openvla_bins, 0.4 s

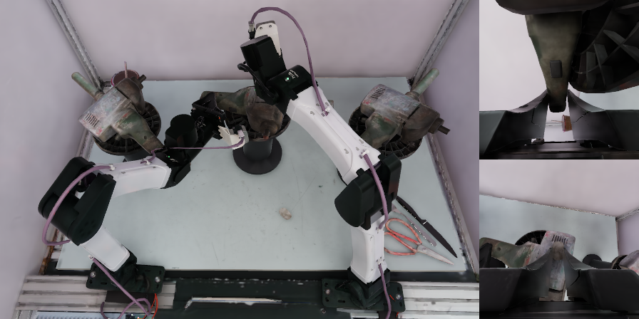R 80 -202 892, 7 -46 89, 98 -15 -16, 24. L -69 -156 955, 53 -70 48, 15 63 76, 39. Camera 967, -4 -52 -85

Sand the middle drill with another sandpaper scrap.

129 126 131 126 130 129 0 128 128 128 128 128 128 0
